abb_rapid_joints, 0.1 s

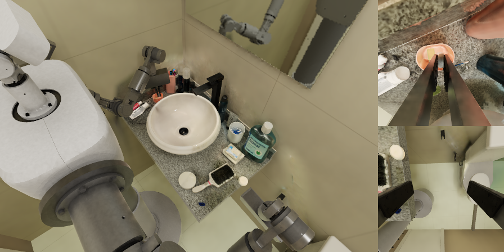R joints 120 -71 -81 -114 21 132 2, 394 -427 128, 24 1 -97, -3 -100 -2, 94. L joints 48 102 63 82 -152 109 -41, 483 426 56, 10 3 -99, 92 -39 8, 7. Camera 71 -413 955, 37 47 -80, 79 -61 0
T_ROB_R: MoveAbsJ [120.1,-71.4,-80.8,-113.8,21.3,131.5,2.0], vmax, fine, tool0;
T_ROB_R: g_MoveTo 93.9;
T_ROB_L: MoveAbsJ [48.0,102.2,62.9,81.7,-152.1,108.9,-41.1], vmax, fine, tool0;
T_ROB_L: g_MoveTo 7.3;

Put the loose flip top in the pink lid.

T_ROB_L: g_MoveTo 3.4;
